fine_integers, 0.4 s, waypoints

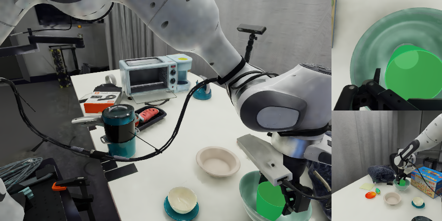R 643 -251 72, 0 -1 -100, 27 96 -1, 88. Camera 237 -435 519, 40 78 -47, 89 -45 0
64338,-25137,7249,-4206,-31107,119,8789

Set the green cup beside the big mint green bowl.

64127,-24954,7554,-4196,-31115,65,8806
